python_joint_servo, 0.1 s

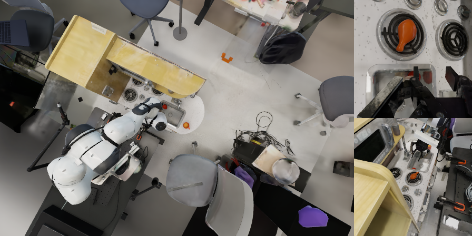R joints -23 44 6 -115 72 153 -3, 577 -119 120, 34 42 -84, 92 4 40, 47. Camera 492 -351 1275, 7 4 -100, 49 -87 0
arm.servo_j([-0.396, 0.766, 0.097, -2.007, 1.256, 2.677, -0.058])
arm.gripper.move(0.047)

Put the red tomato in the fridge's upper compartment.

arm.servo_j([-0.388, 0.853, 0.066, -1.922, 1.253, 2.696, 0.026])
arm.gripper.move(0.048)
